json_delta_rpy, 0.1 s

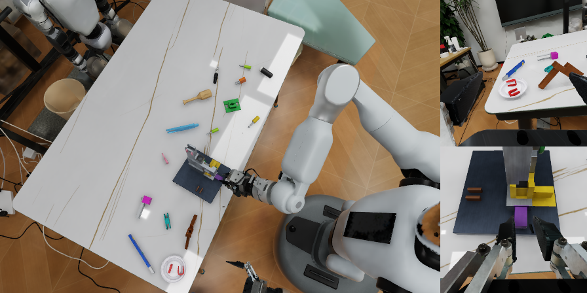R 530 2 49, 71 -4 -70, -7 -100 -1, 26. L 399 313 139, 100 9 -3, 8 -97 -24, 102. Camera 450 205 1100, 13 -28 -95, -91 -41 0

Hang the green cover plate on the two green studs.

{"right": {"position": {"x": 6.9, "y": -19.3, "z": -1.6}, "rotation": {"roll": 0.3, "pitch": -1.1, "yaw": 3.7}, "grip": 0.30}}
